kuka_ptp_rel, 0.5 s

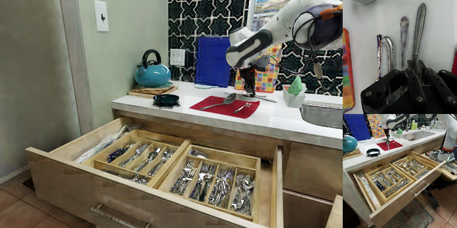R joints -34 48 -2 -63 -24 115 -39, 593 -533 27, -16 -39 -91, -24 90 -35, 17. Camera 140 527 298, 66 -67 -34, -71 -71 0

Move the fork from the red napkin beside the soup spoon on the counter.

PTP_REL {A1 0.98, A2 -2.91, A3 0.40, A4 -1.01, A5 -0.11, A6 -2.22, A7 0.41}
GRIP(17.9)
